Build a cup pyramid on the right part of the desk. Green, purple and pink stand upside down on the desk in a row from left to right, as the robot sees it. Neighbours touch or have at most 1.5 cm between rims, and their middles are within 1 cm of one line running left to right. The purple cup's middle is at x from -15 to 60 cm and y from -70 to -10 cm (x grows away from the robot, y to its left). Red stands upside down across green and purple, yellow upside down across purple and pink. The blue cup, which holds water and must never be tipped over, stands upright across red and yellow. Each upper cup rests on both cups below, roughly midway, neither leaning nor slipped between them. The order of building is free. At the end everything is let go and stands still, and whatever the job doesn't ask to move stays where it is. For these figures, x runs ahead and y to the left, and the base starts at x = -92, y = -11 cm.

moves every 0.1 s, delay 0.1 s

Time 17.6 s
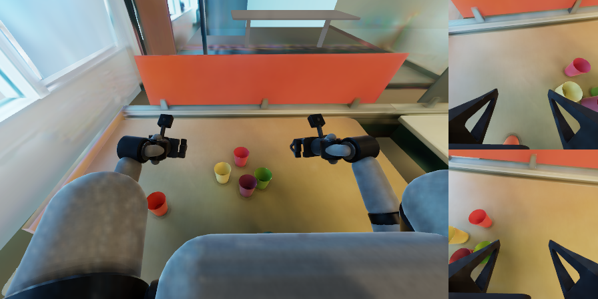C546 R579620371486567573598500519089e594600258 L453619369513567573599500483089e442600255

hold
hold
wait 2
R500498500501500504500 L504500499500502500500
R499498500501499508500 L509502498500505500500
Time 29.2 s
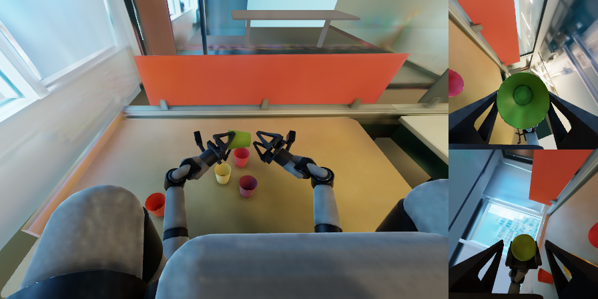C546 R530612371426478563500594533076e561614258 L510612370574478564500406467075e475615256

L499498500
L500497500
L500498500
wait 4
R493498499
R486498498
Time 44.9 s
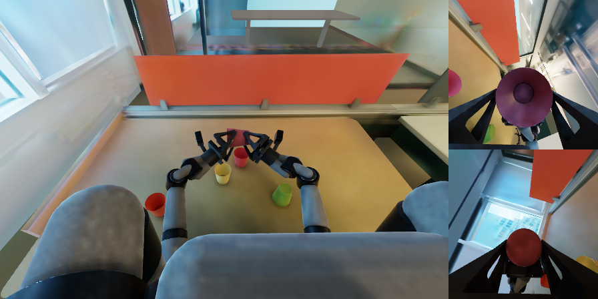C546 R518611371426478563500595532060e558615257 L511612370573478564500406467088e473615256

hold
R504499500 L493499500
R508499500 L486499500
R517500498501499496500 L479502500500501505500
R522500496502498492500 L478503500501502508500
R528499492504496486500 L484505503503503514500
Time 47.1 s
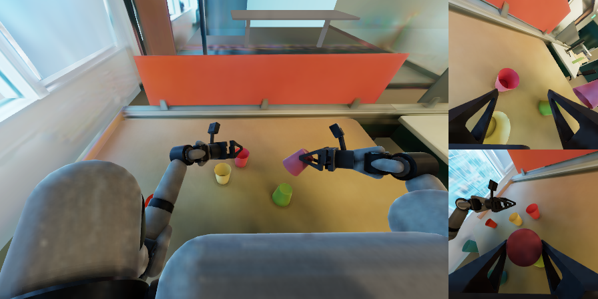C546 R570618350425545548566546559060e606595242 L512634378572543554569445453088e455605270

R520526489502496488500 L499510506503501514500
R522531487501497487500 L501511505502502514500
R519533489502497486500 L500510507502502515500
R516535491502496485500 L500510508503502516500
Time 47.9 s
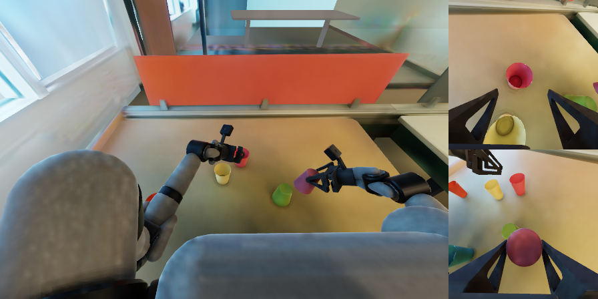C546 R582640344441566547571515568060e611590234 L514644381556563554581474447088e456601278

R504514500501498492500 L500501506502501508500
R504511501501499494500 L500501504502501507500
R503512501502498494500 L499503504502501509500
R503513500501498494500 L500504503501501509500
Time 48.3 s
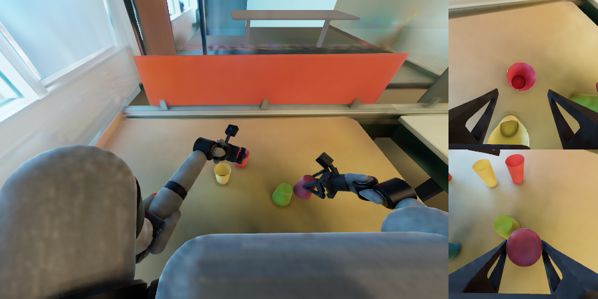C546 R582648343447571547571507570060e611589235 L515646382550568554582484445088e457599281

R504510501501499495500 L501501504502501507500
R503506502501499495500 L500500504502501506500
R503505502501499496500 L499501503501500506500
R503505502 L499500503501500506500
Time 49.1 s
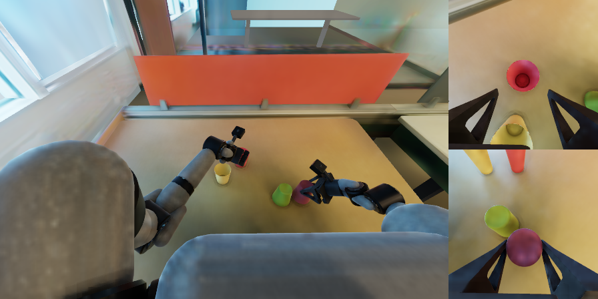C546 R582655343451574547570501572060e611589236 L516649383540574554582498443088e460597284

R502498501 L498498502
R502498501 L498499501
R502498501 L498498501
R502498501 L498498501
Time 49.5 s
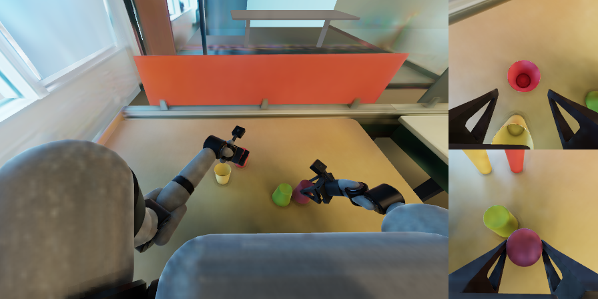C546 R582655343451574547570501572060e612589237 L516649383539574555582498443088e460597285

R502498501 L499498501
R501499501
hold
hold
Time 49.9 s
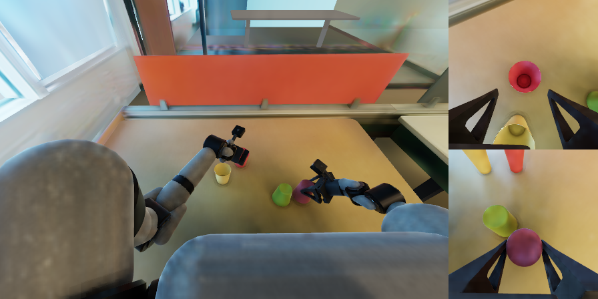C546 R583655344451574547570500572060e612588237 L516648384539574555582499443088e460596285

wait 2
R500502500 L503504502
R500504499 L506508504
R499507499 L512515510
R499509499 L517518516
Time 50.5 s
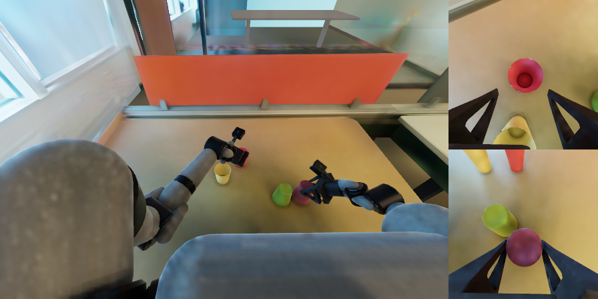C546 R583657343451574547569501572060e612589237 L516652385538575554582500443088e462596286

R499509499 L517517517
R500506501 L515513516
R500503502 L510506514
R500501502 L508502509
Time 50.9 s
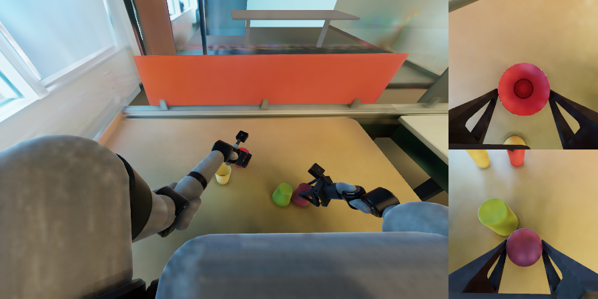C546 R582660343451574546569501572060e611589238 L521661390538575554582500443088e470594291

R500500501501500500516 L506498505501499499495
R500499501501500500516 L503497503501499499495
R500500500500501500511 L501497502501499500490
L500498502501499500490
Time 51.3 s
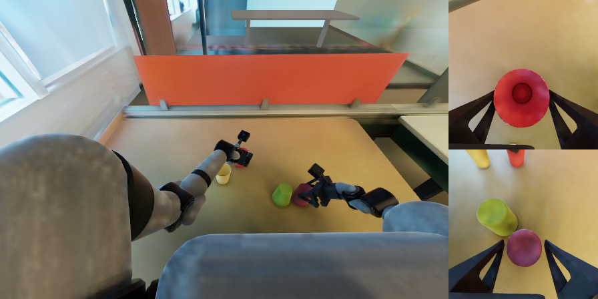C546 R582660343451574547569500572074e611589238 L523661391539575554582499443084e473592293

L500498502501499500490
L500498502500499500490
L500498502500500500490
L499498501500500500495
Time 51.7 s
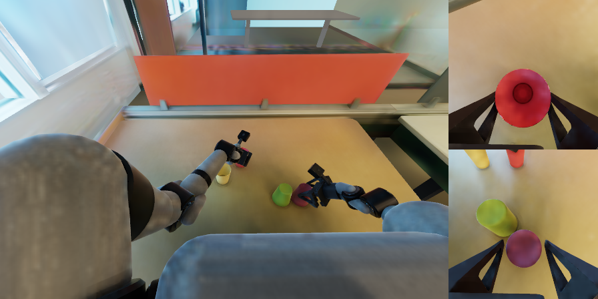C546 R582660343451573547570500572075e611590238 L523661392538575554582499443074e473592293

L500498501501500500495
R500490500 L500490500500500500495
R500482500 L499482500500500500505
R497466501500500502500 L500465500501500497500
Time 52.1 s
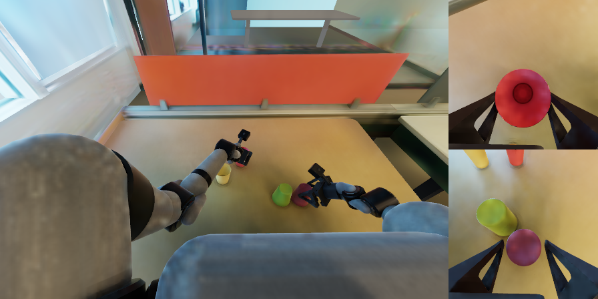C546 R583659343452574547570500571075e611589237 L523659392538574555582500443074e472592293

R496457499499500504500 L498457499502499496500
R490456500497500510500 L496455496502499490500
R485460501495501516500 L496460493501499485500
R480464505495503519500 L491470489499498483500
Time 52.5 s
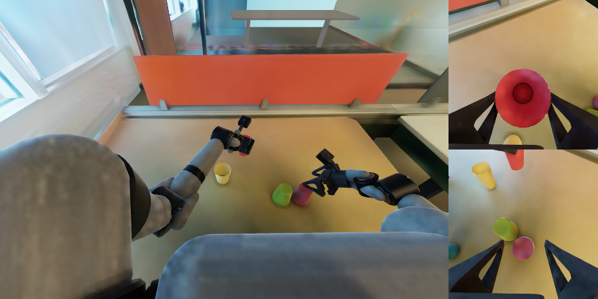C546 R581642345447570548572507569075e612588236 L524640393545567559582494444074e466594290

R477463510496504519500 L493474486498499482500
R473466514497503519500 L496477484498500481500
R472471515497503519500 L495481484498500481500
R472479514496503520500 L495488484498500481500
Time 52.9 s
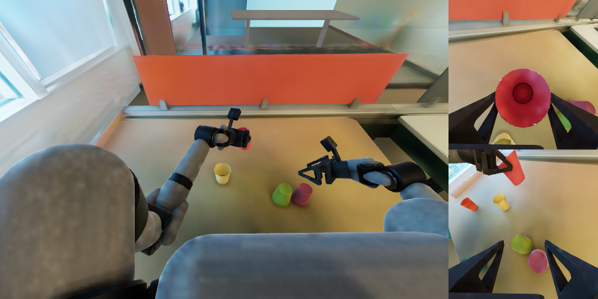C546 R572630348433558547571530564075e610591239 L521628389559554560580473446074e461599283

R475484515496504519500 L495491484498500480500
R475485516497505519500 L496492484498500480500
R474485516497505519500 L496492485498501480500
R475486515496504519500 L496491485497501480500
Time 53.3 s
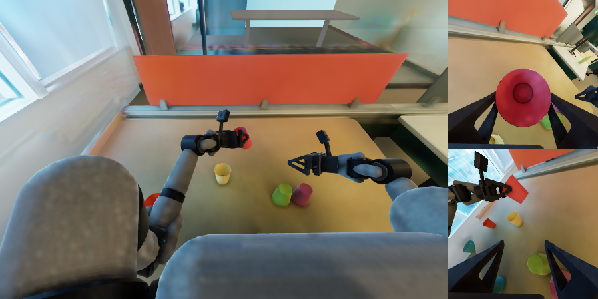C546 R563625353423543547564550558075e605596244 L518624385569540560572454448074e460604275

R474486515496504519500 L495490486497500481500
R474485515497504519500 L497489485497500480500
R474486515497504520500 L498489485497501479500
R475487515496504520500 L497488486497500479500
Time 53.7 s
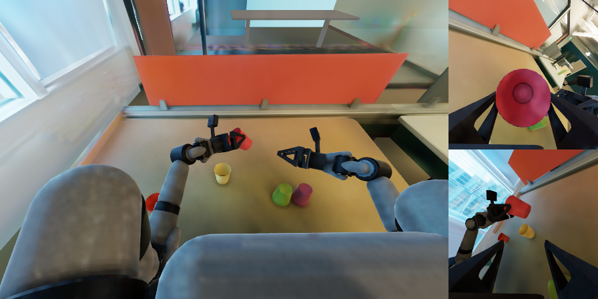C546 R553621358418526550552568551075e597603249 L516622380577523560558435450074e461608268

R475487515496505520500 L497485487497500480500
R474486514496505520500 L498485487496500480500
R475486513496504519500 L498486487496500480500
R484490509498502512500 L500490490498501486500
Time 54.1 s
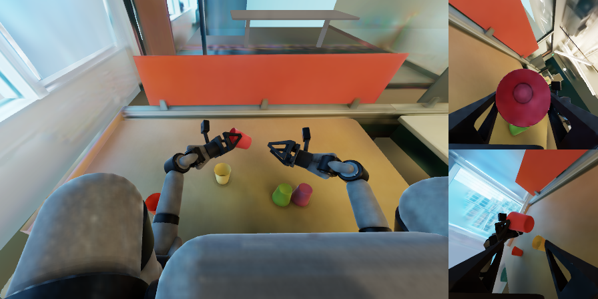C546 R542617364417505556533585542075e584609254 L513617376579503561537418456074e464612262

R487490508499502510500 L500491492498501488500
R487491509498502511500 L499490492497500488500
R486491508498502512500 L498490492497500488500
R490493506499502508500 L500494493498500491500
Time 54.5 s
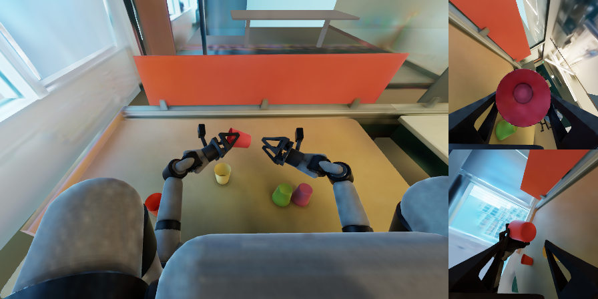C546 R537615367419496558523589539075e578611256 L512615373579494561525413458074e467613259

R493494505499502508500 L499493495498500491500
R494495505498502509500 L500492495498500490500
R493495504498502509500 L500493496498500490500
R493495504499502509500 L500495495498500490500
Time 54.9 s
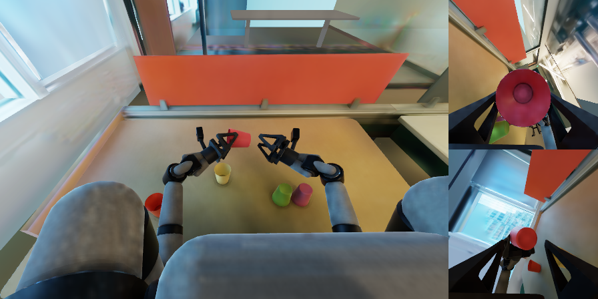C546 R533613369421487560512593536075e572613257 L511613371577486562514409462074e470614257

R495497503499502507500 L500496496498500492500
R496497502498502508500 L500497496496500491500
R496496502498503509500 L500496496495500489500
R497498502498502507500 L500498497496500493500
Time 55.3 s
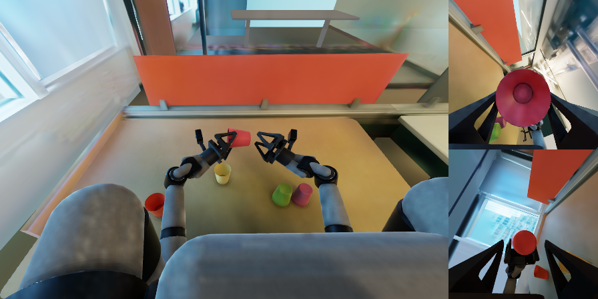C546 R531612370424481562504594534075e569613257 L511612370574480564504407465074e473615256

R499499500499501503500 L501499498498500497500
L501498499
L501497499
L501497499
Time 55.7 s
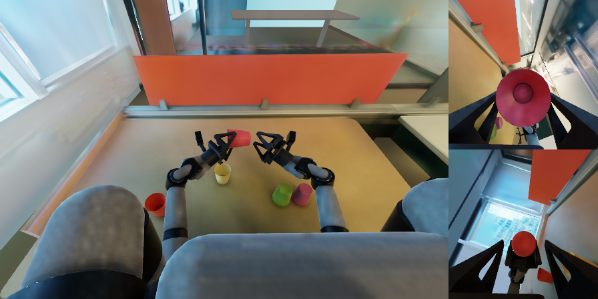C546 R530612370426479564501595532075e567614257 L511612370573479565502406467074e474615256

L500498498
L500498499
hold
hold
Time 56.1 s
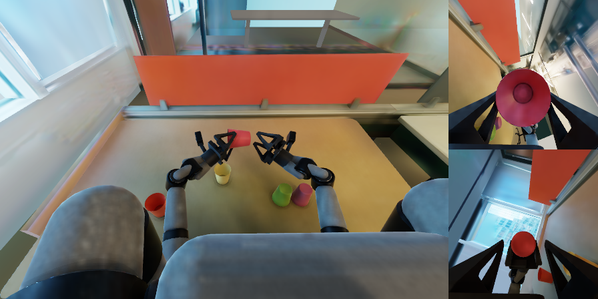C546 R530612370426479564500595532075e567614257 L511612370573478564501405467074e475615256

hold
B496499500
B492496500
B487494500
B484492500
B483490500
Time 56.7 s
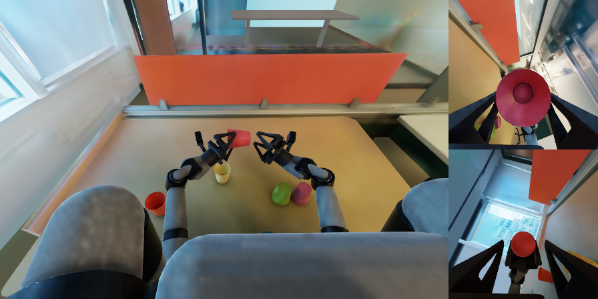C546 R532608369425479563500595532075e569611256 L512608368573478565501405467074e477612254

B484490500
B484490500
B484490500
B484490500
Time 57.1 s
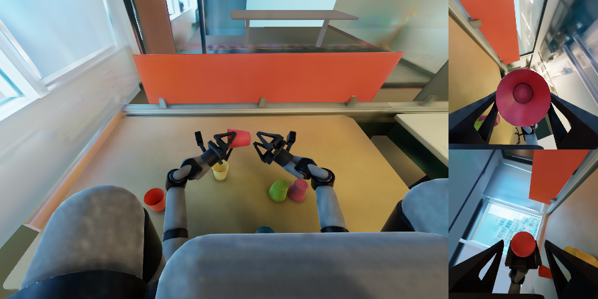C546 R530610370425478563500595532075e568612257 L511610369573478565501405467074e476613255

B483490500
B483489500
B483489500
B483489500
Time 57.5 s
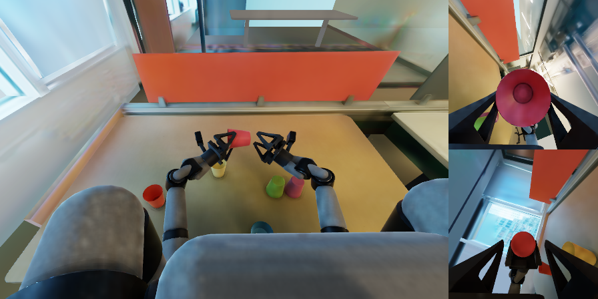C546 R530606369426478564500595532075e566608255 L511606369573478564500405467074e474609255

B484490500
B484490500
B484490500
B484490500
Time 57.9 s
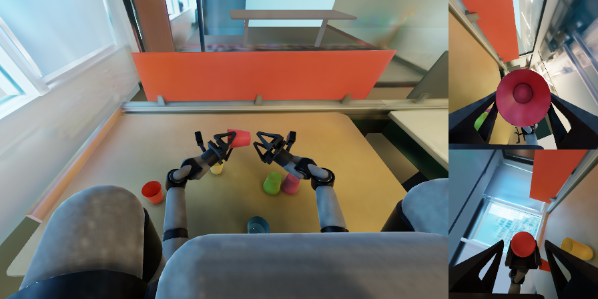C546 R528608370426478564500595532075e565610256 L509608369573478564500405467074e473611255

B483490500
B483490500
B483490500
B483490500
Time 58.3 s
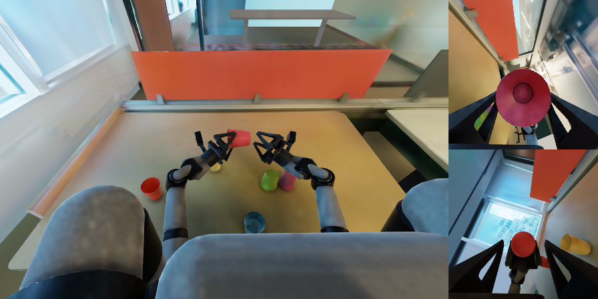C546 R530608365426478564500595532075e566610251 L511608364573478565500405467074e474611250

B484489500
B484489500
B484489500
B483490500
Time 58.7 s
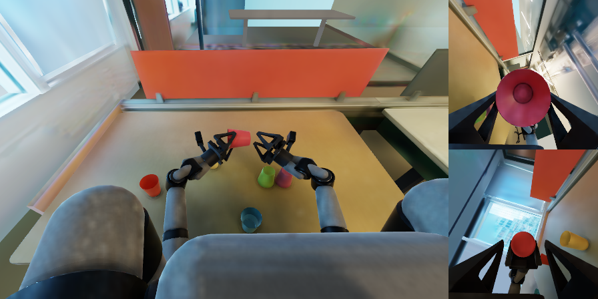C546 R530608370426478564500595532075e567610257 L511608370573478565500405467074e475611256

B483490500
B483490500
B484490500
B484490500
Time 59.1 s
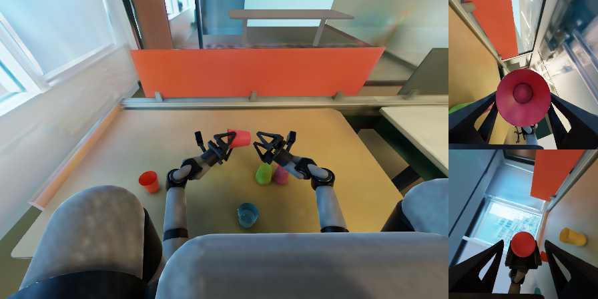C546 R530608365426478564500595532075e566610252 L510608365573478564500405467074e474611251

B484490500
B483490500
B483490500
B483489500
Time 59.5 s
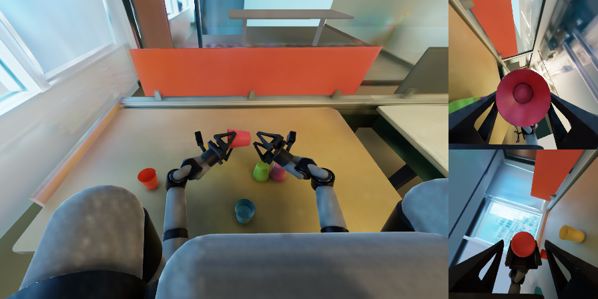C547 R533610370425478563500595532075e570612257 L513610369573478565501405467074e478613255

B483489500
B484489500
B488492500
B492495500
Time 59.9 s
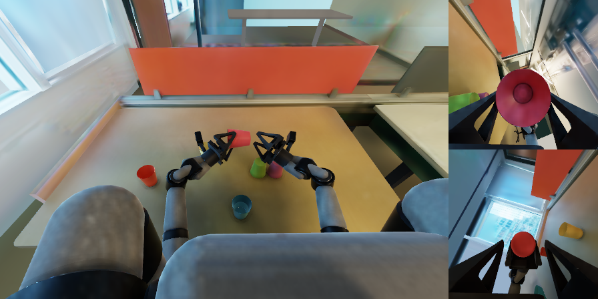C545 R530607374426478564500595532075e566609260 L511607373573478564500405467074e474610259

hold
hold
hold
hold
